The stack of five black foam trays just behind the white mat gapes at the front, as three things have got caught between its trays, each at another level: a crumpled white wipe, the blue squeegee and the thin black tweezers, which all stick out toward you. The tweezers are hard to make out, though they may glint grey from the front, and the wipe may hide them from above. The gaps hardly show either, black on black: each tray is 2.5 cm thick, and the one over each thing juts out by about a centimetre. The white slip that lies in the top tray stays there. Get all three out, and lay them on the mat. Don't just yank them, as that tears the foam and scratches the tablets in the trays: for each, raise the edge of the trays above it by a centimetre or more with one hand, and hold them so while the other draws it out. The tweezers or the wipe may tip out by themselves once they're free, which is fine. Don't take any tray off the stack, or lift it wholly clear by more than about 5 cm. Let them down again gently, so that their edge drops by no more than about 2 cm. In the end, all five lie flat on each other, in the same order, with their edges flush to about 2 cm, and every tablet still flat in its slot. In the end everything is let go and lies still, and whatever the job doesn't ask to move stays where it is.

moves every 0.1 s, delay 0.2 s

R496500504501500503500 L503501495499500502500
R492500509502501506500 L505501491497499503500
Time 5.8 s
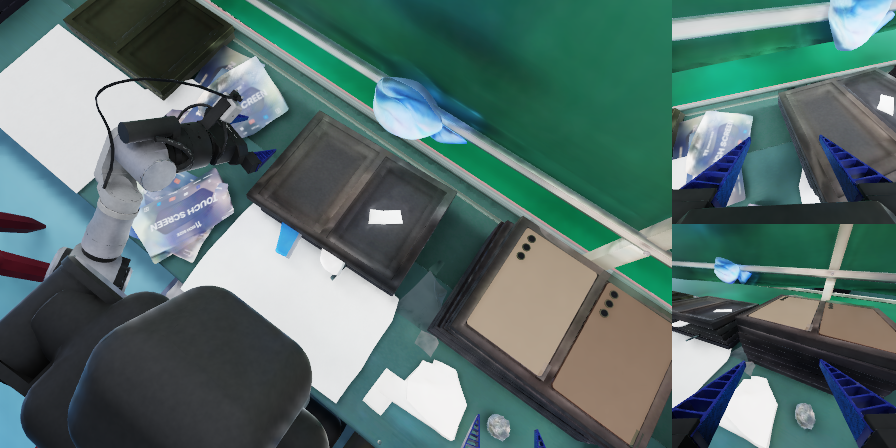C573 R578711223523529593597498476104e506658134 L459713371563559551562501422103e383698289

R490500511503501507500 L508499488497500503500
R489500511503500507500 L508499489497500504500
R490500511503500507500 L507499489497500504500
R492499508502501505500 L506498492
R492500508502501505500 L506499492499500503500
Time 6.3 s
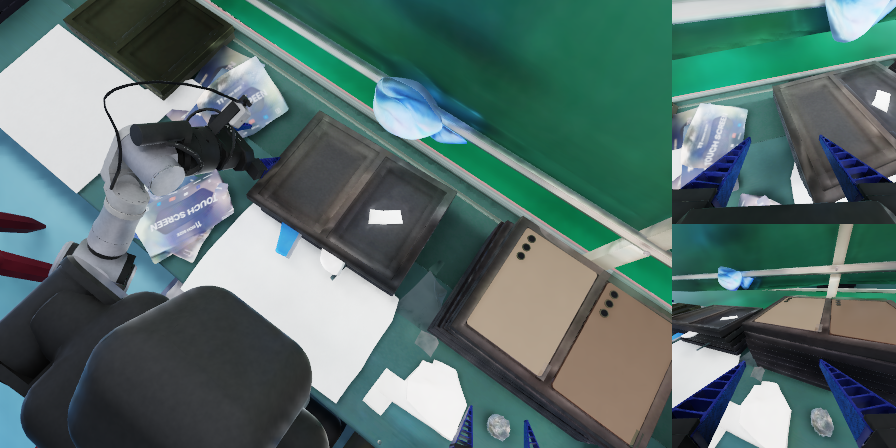C573 R573711228521527594596511475104e506658134 L462713365559566547563499422103e386698291

R490500510502501506500 L506500489497499504500
R490500511503501507500 L508499488497500504500
R490499511503500507500 L507499489497500504500
R490500511502500507500 L507499489497499503500
R492499509502500505500 L506499492499499502500
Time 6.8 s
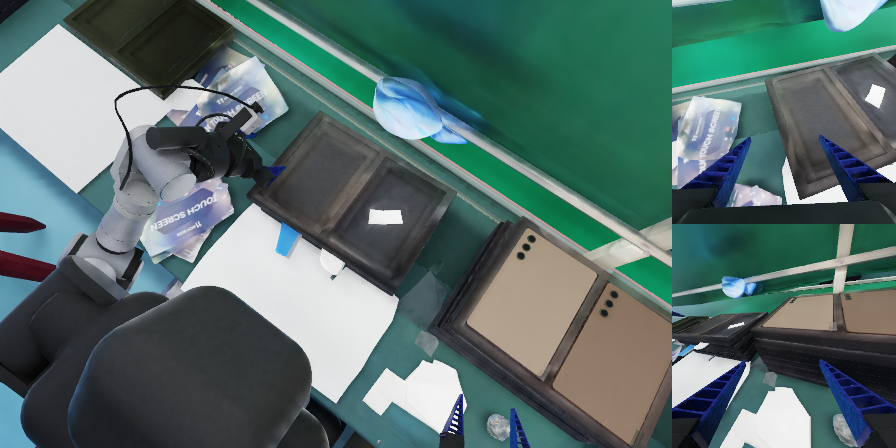C573 R569712232520525595594521474104e506658134 L464714360554572544564499423103e388698295

R492499509502501505500 L506499492498500503500e498493512
R491499510503501506500 L507500489497500504500e498490516
R489499511503500507500 L507500490498500504500
R490500511503501507500 L507500488497500504500
R490499512503501507500 L507499489497500504500e501489517
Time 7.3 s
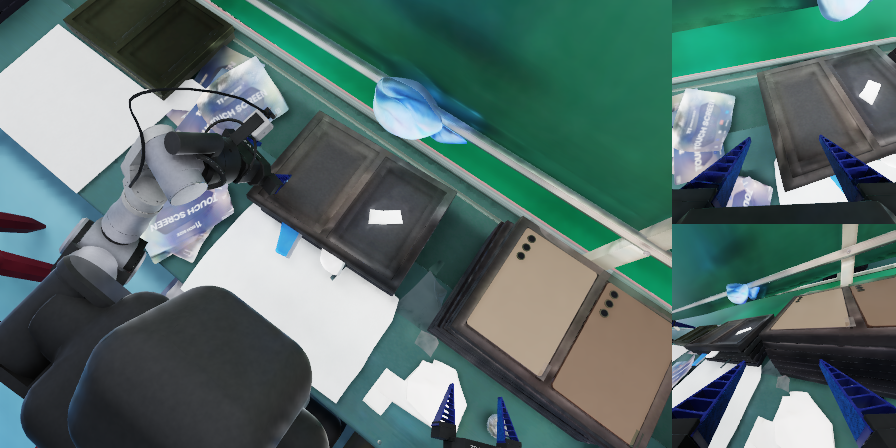C573 R564711237518524595591533475104e507658134 L467714354549577541565499424103e390695300

R493499509502500505500 L506499492e495487516
R493499509502500505500 L505500492499500503500
R491500510503501507500 L507500489497500504500
R489500512503501507500 L508499489497500503500e504486518
R490500512503501507500 L508501489496499503500e500483520
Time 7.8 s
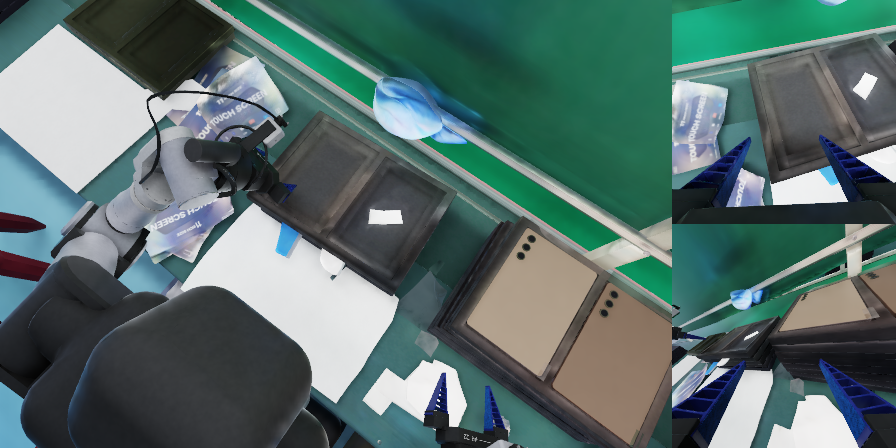C573 R559712243517521596586545475104e508659135 L471714348543583537566499425103e392691308

R490499511503500507500 L506501490497500505500
R493499508502500505500 L505500492498500503500
R493500509502501505500 L505500492498500503500e503487513
R491500511503501506500 L506501489497499504500e504483517
R489500511503501507500 L506500491498500504500
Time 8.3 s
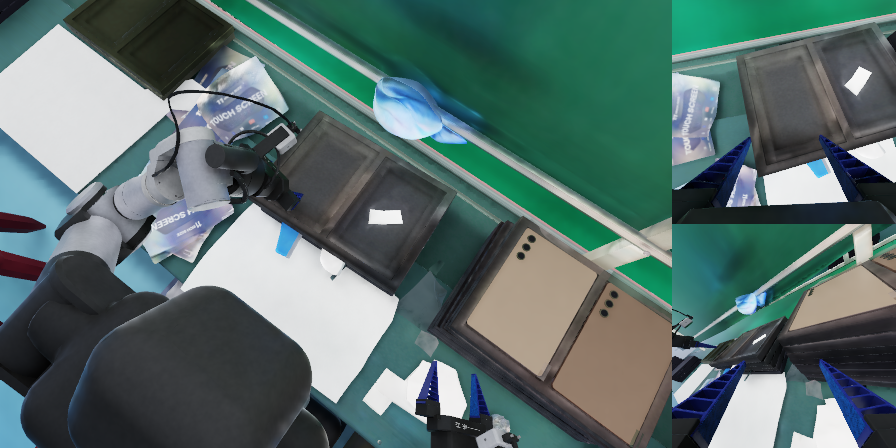C573 R556712247516519597581553476104e508661135 L473715343538587532567499426103e396686314

R490500511503501507500 L506501489497500504500
R490500511503501507500 L507501489496499504500e510487513
R493500509503501506500 L506501491497500502500e503483514
R493500509503500506500 L504500494499500502500
R492501510502501506500 L505502490498499503500
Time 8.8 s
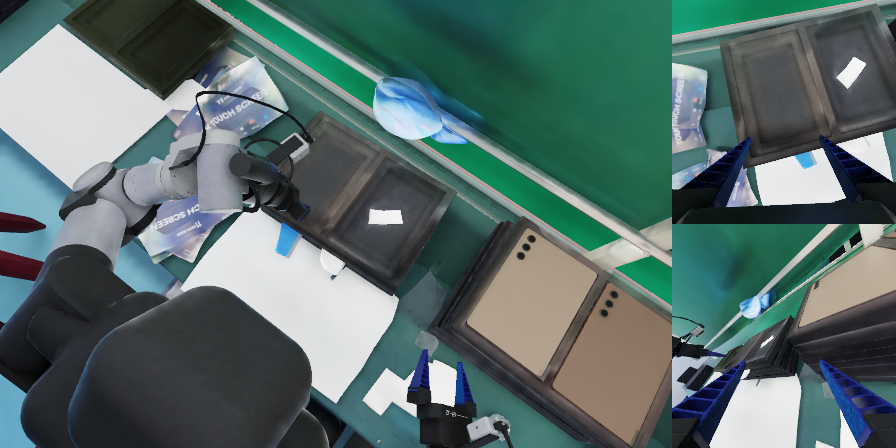C573 R551712253515516598574564478104e508664137 L477715338532591528568499426103e401680321

R491503510502501507500 L507501489497499504500e512487511
R489501511503501507500 L506501489497499504500e510483513
R491501511503501507500 L506501491498500503500
R493500509502500506500 L505502491498500502500
R493501509502501505500 L505501491499499502500e507488508
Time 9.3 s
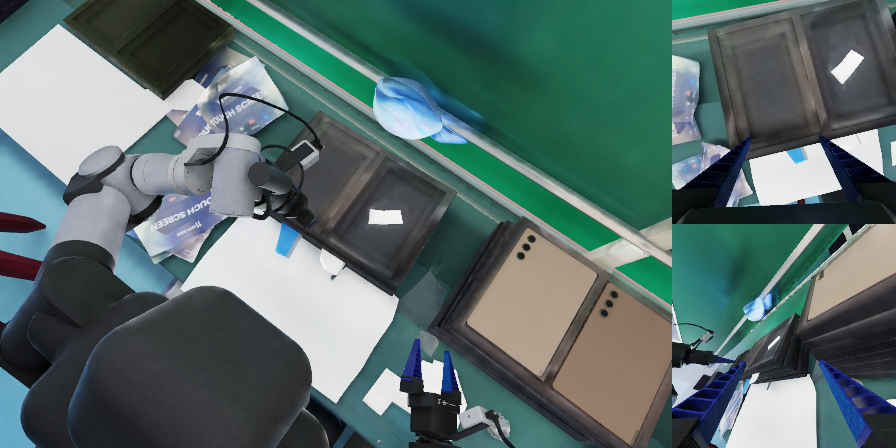C573 R546713258514513598565574481104e508668138 L479717331525594524569500427103e406674325

R491502510502501506500 L506502489e506484509
R490502511503501507500 L506501490500500501500
R490502511503501507500 L506502488499499501500
R491503510502501507500 L507502487
R493503509502501506500 L505502489499499501500e506485508
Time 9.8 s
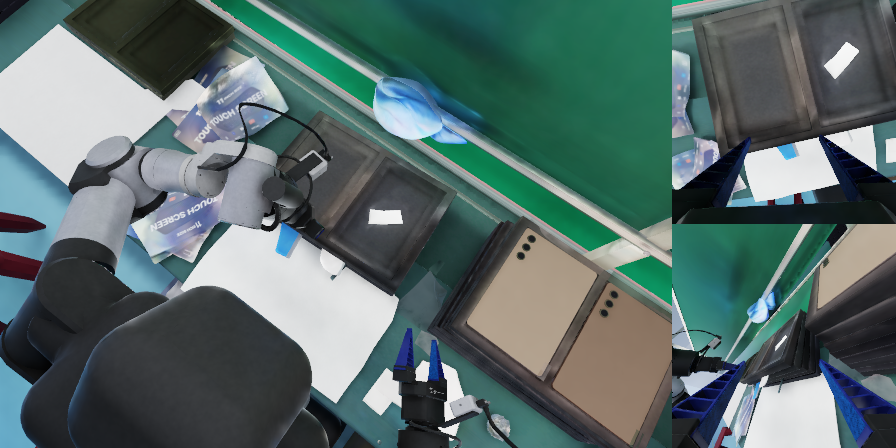C573 R541714263514511598557580483104e508671140 L482718326523595522570500429103e410670327

R492503509502501506500 L505501489e506480510
R491504509502501507500 L505501492
R491504510502501507500 L506503488499500501500
R492505510502501507500 L507502487e512489504
R491504510502501507500 L506502488499499501500e511485506
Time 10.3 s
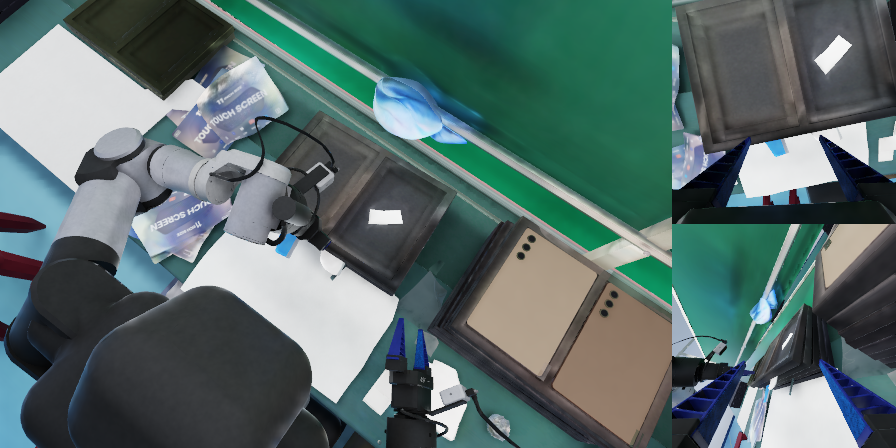C573 R536716268514509599547587486104e507676143 L485719319521595521571499430103e415667329

R493504509502501506500 L504502491
R492504509502501506500 L505502490500499501500
R492505510502501507500 L506503488499498501500e512489503
R491505510502501507500 L507503488e512484504
R491505510502501507500 L505502491
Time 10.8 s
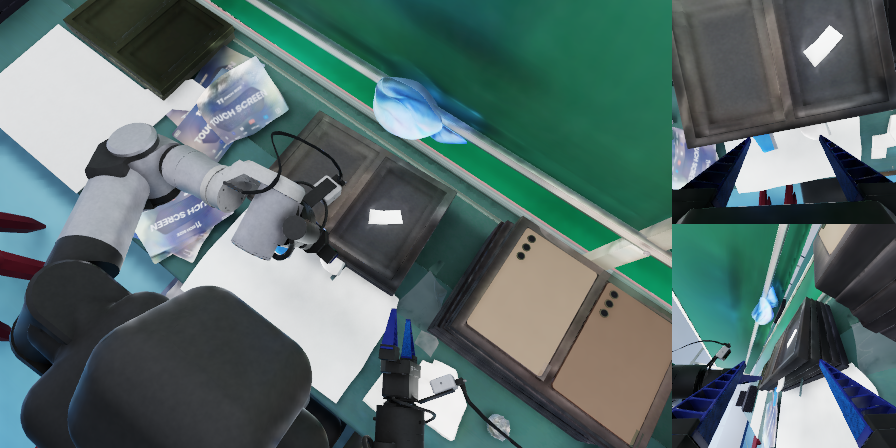C573 R532717273515507599537592488104e505681146 L488720312519596519573499431103e420664330

R491505510502501507500 L505502488499499501500
R493504509502501506500 L505502489e513489501
R492504509502501506500 L505504491e511484503
R491504510502501507500 L505505494500499501500
R491504510502501507500 L505506493
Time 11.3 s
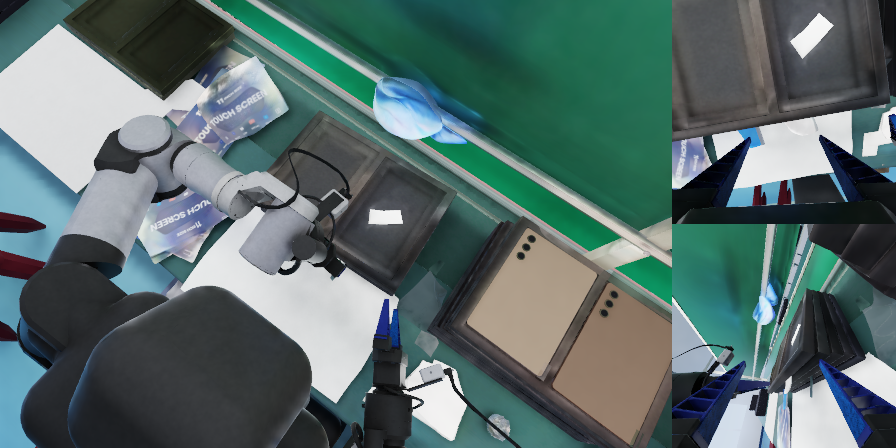C573 R527720278516504599526596492104e502686150 L491722307518597519574499432103e427659330

R492505509502501506500 L505505492
R493505509502501506500 L504505494500499501500e510487501
R493503508502500506500 L504504494e510483502
R494502506502500504500 L503502498
R495502506501501504500 L502505499
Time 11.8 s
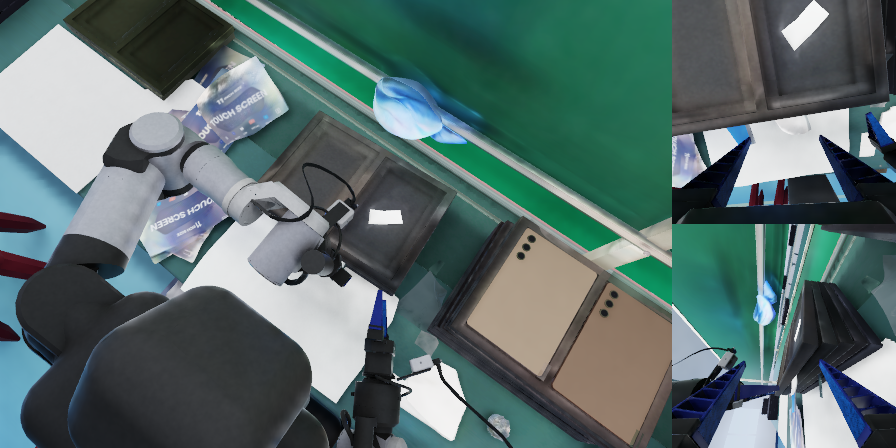C573 R524721282516503599516599495104e499689154 L493725303516597518575500433103e431656330

R495503506501501504500 L503507499
R495502505501500504500 L502507500499499500500e503494501
R496502504501500503500 L502506500e503492501
R497502504501500503500 L502504503
R496502504501500503500 L501505501
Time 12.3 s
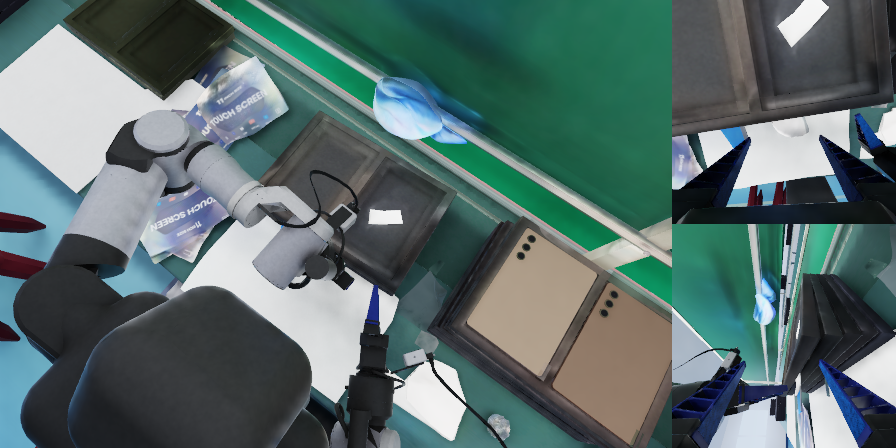C573 R521723285517502599510599497104e497691156 L493728302516597518575500434103e432655330

R496501504501501503500 L501505500
R497501504 L501504500
R498502503501500502500 L502504500
R498502503 L502504500e503496500
R497501503501500502500 L501504499e503496500
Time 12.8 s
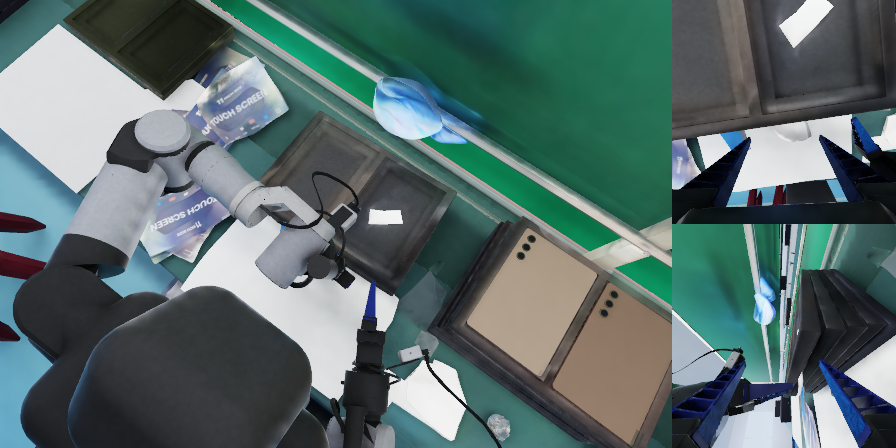C573 R520723287518501598506600498104e496693158 L494730303516597518575500434103e433654330

R497501503501500503500 L501503501
R497501503 L501504501501499500500
R497501503501501502500 L502504501
R497501504501501503500 L501504500
R497502503 L501504501
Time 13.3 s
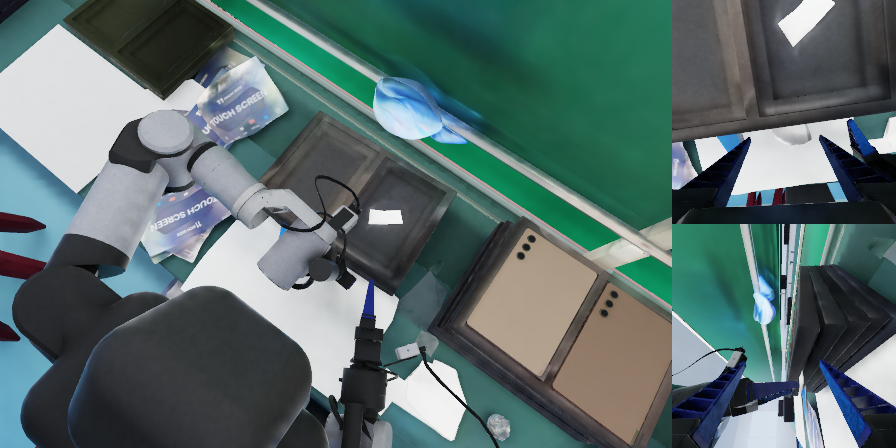C573 R518724288518500598503600500104e496694159 L495732303516597518575500434103e434654329

R498501503 L501504500
R499501502 L501502499
hold
hold
hold
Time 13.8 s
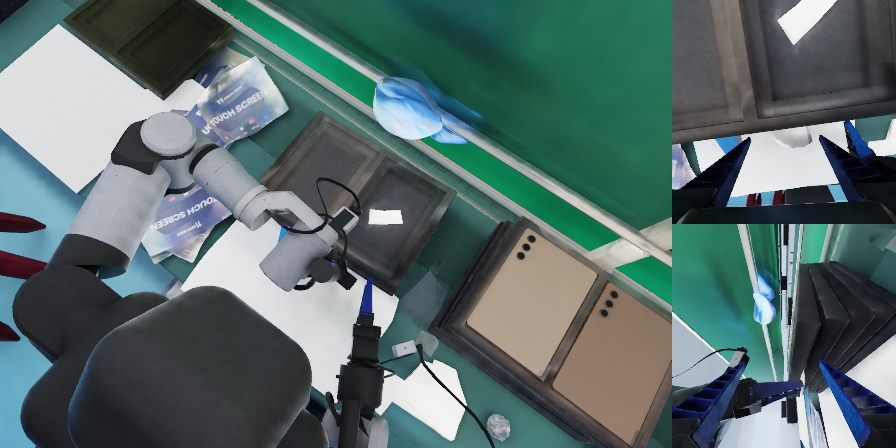C573 R518724289518500598501600500104e495694160 L495733303516597519575500434103e434655329

hold
R501501501 L501501501
R502501502 L502503501
R502501502 L502504500
R502501502 L502504500
R503501502 L502503500
R504500503 L501503500
R504501503 L502504501
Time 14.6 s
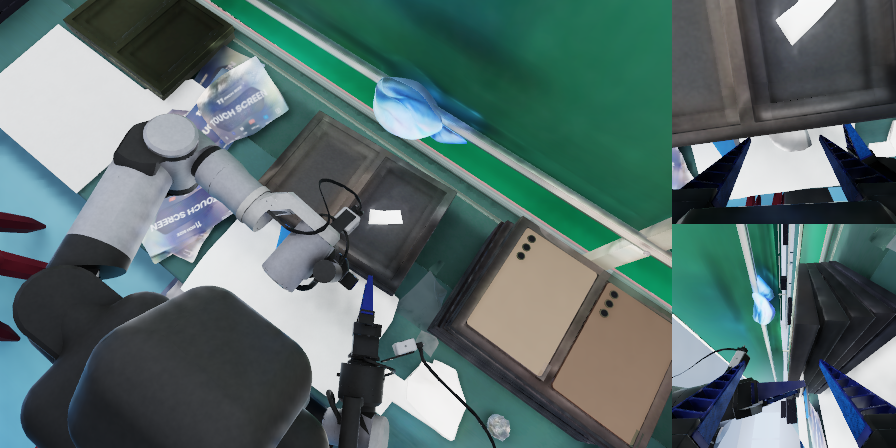C573 R518724291518500598501600500104e495695161 L496735303516597519576500435103e435656329

R503501502 L502504501
R502501501 L501503500
R502500501 L501504500
R502500501 L502504500
R502500501 L502503501
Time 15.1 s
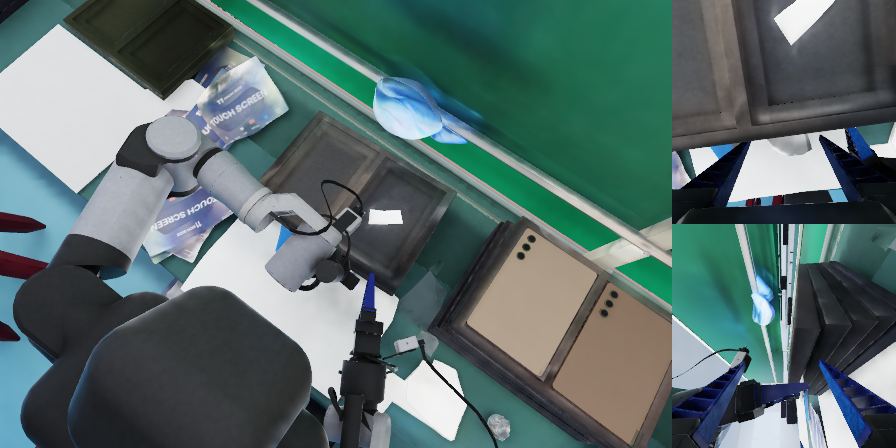C573 R519725292518500598501600500104e496696162 L496736303516597519576500435103e435656328

R503500501
R503500501
R503500502
R503500502
R500500500
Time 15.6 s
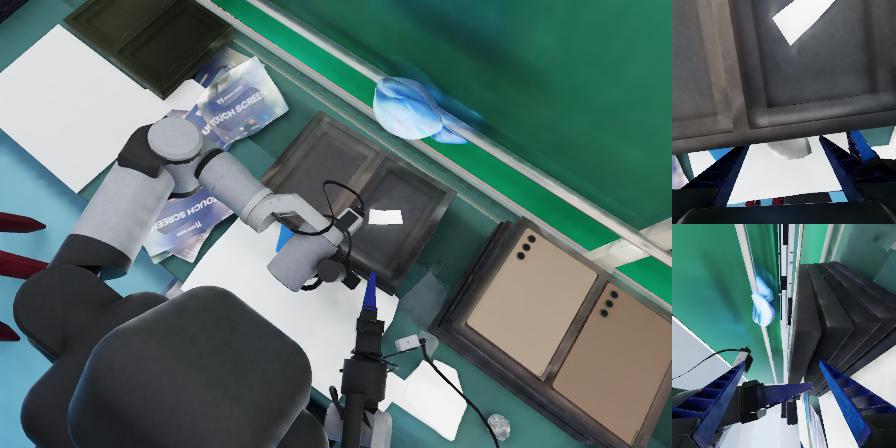C573 R519725292518500598501600500104e496696162 L497737303516597519576500435103e435657328

R500500500
hold
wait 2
R500498499 L500500500500500500460
R499497498500500501500 L500499500500500500460
R499494499 L500499500500500500460
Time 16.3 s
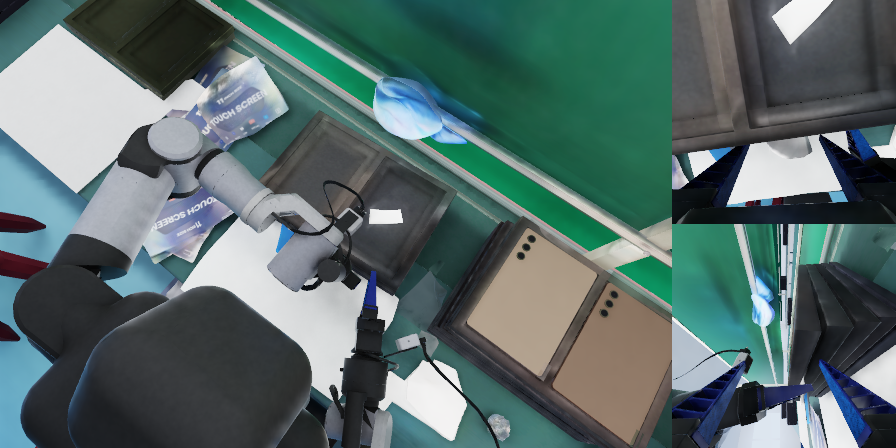C573 R520724292518500598501600500104e497696162 L497737303516597519576500435079e435657328

R500493499 L500500500500500500460
R500493500 L500500500500500500460
R500494500 L500499500500500500460
R499496499 L500500500500500500460
R500497499 L500500500500500500460
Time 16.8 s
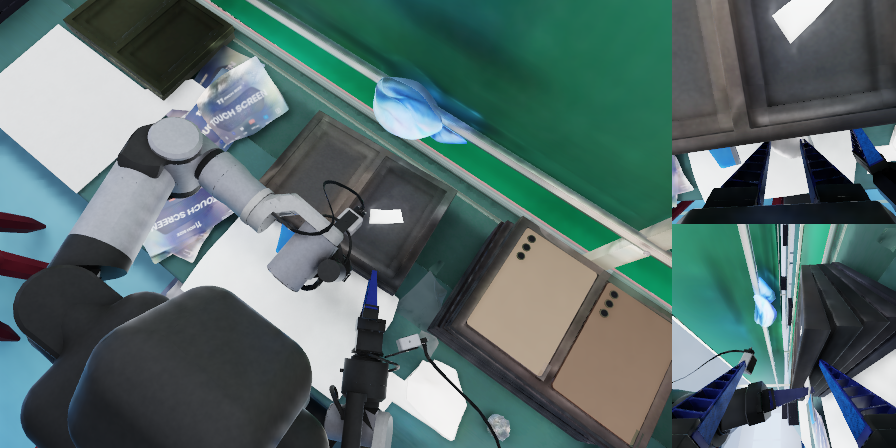C573 R520722292518500598501600500104e497695162 L497737303516597519576500435042e435657328

R500497500
R500495500
R500494500
R500495501
R500496501
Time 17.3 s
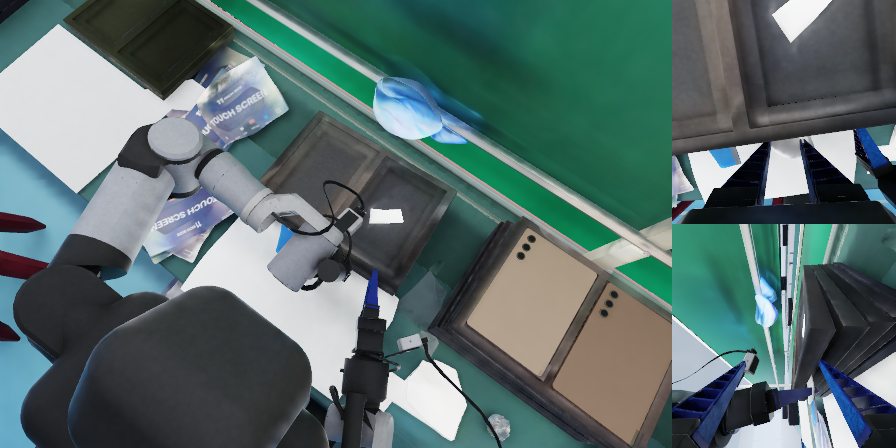C573 R520720292518500598501600500104e497695161 L497737303516597519576500435042e435657328

R499495500
R499494500
R500494500
R500494500
R500495500
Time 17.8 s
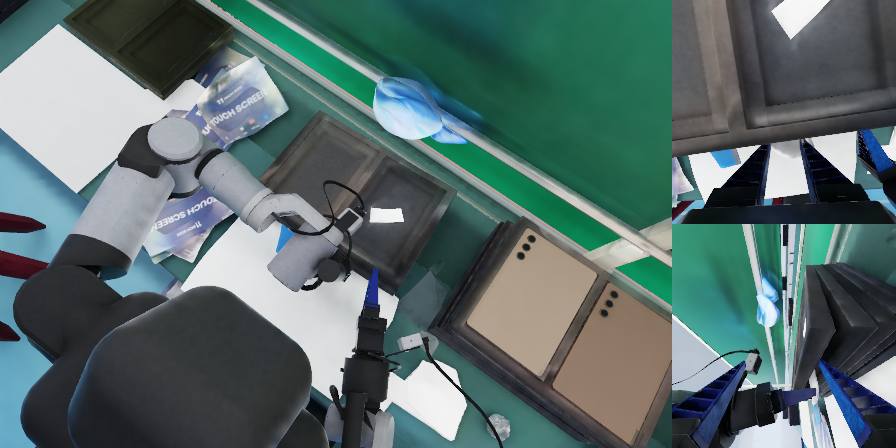C573 R520718293518500598501600500104e498695160 L497737303516597519576500435042e435657328

R500495500
R500497500
hold
hold
hold
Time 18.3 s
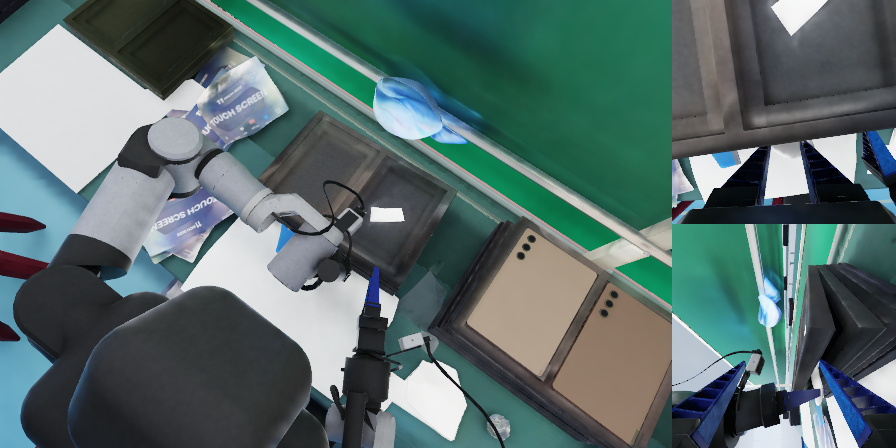C573 R520717293518500598500600500104e498694160 L497737303516597519576500435042e435657328

L496499495
L492498491
L493498491
L492499491501500499490
L490499491
L489500489
L490500490
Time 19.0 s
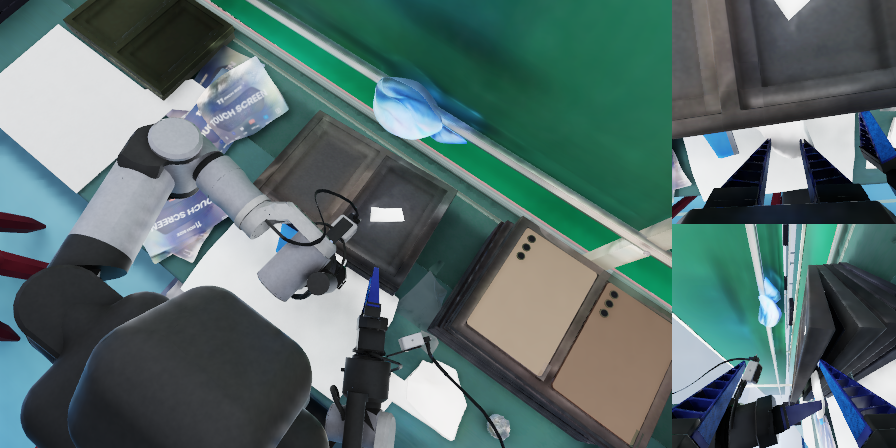C573 R520717293518500598500600500104e498694160 L493736298517597519576500435042e435657328

L493500493
L493499493501500500490
L491499491
L490500488501501499490
L490500489
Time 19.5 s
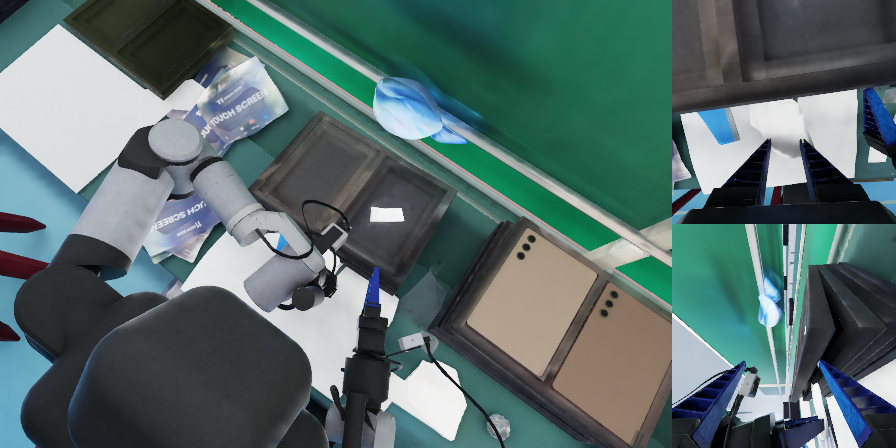C573 R520717293518500598500600500104e498694160 L489735294517596520576500435042e435658328

L492500490e504494500
R499502500 L496503490e507494499
R499505500 L498506490
R499507499 L497509488
R500507499 L497509488
